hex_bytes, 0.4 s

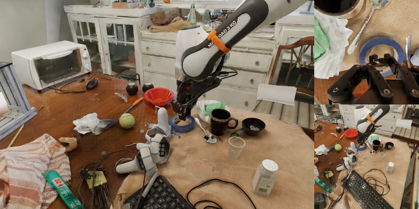R 107 462 690, 2 100 2, -77 3 -64, 38. Camera 523, -1 51 86, 100 2 0

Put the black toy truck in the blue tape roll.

8068087FB80F8067EDFFF
